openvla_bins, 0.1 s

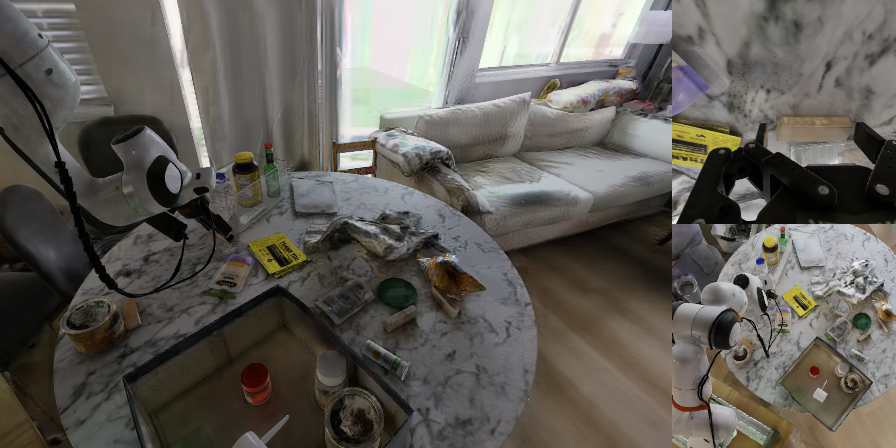R -314 28 896, 25 59 77, -79 -33 51, 88. Camera 556, 1 -82 -57

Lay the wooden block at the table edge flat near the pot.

128 128 128 128 129 128 255
